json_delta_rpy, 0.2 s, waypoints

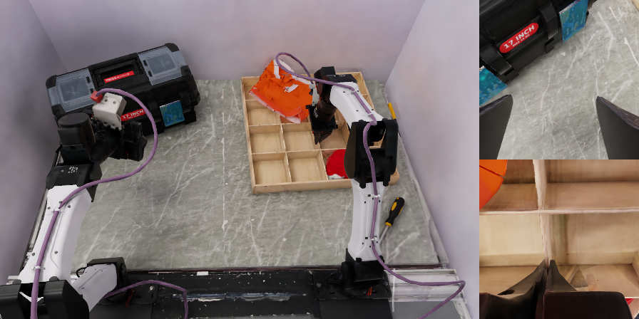R 447 -270 46, 15 1 -99, 6 -100 0, 3. L 337 277 225, 87 -26 -42, -29 -96 0, 89. Camera -180 16 949, 52 -3 -85, -2 -100 2

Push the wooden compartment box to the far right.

{"right": {"position": {"x": 3.2, "y": 1.4, "z": 4.2}, "rotation": {"roll": 0.0, "pitch": -1.3, "yaw": -1.0}, "grip": 0.00}, "left": {"position": {"x": 0.1, "y": -0.1, "z": 0.3}, "rotation": {"roll": 0.0, "pitch": -0.1, "yaw": 0.0}}}
